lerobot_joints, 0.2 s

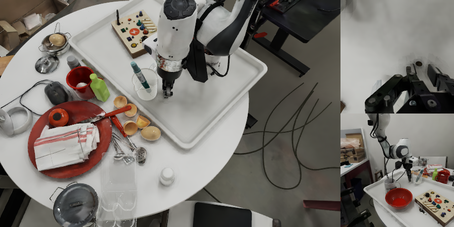R joints 18 57 -11 -98 8 157 44, 649 66 27, 7 -8 -99, 63 77 -1, 28. Camera 920 393 684, -31 -34 -89, -75 66 0
{"j1.pos": 17.6, "j2.pos": 57.2, "j3.pos": -11.1, "j4.pos": -98.0, "j5.pos": 8.0, "j6.pos": 157.5, "j7.pos": 44.1, "grip.pos": 33}

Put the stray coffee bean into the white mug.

{"j1.pos": 16.9, "j2.pos": 58.4, "j3.pos": -10.4, "j4.pos": -98.0, "j5.pos": 8.4, "j6.pos": 159.1, "j7.pos": 43.6, "grip.pos": 32}
